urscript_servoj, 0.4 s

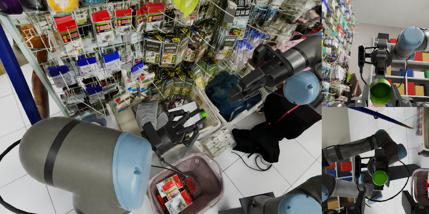R joints -76 -76 -112 -85 154 -3, 345 -191 789, -22 87 -45, 11 -44 -89, 54. L joints -114 -124 -125 103 49 -29, 319 -95 740, 29 -85 44, -96 -29 7, 32. Camera 65 124 1239, 51 -17 -84, -17 -98 9
servoj([-1.3284, -1.3308, -1.9522, -1.4882, 2.6830, -0.0585]) # right
rq_move(99) # right
servoj([-1.9863, -2.1634, -2.1866, 1.7945, 0.8506, -0.5003]) # left
rq_move(163) # left

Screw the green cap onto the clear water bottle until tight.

servoj([-1.2883, -1.3217, -2.0041, -1.3570, 2.6860, 0.0385]) # right
servoj([-1.9601, -2.1782, -2.1289, 1.8270, 0.7715, -0.5238]) # left
rq_move(255) # left
